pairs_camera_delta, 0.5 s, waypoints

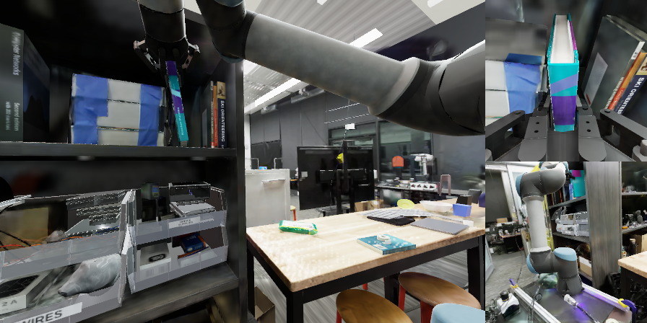R -178 -211 429, -23 45 87, 93 -16 33, 22. Camera 459, -1 -100 2

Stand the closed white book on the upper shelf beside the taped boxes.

position x=-3 y=+7 z=+0 rotation rx=+0.0 ry=+0.0 rz=-0.9 grip=-22
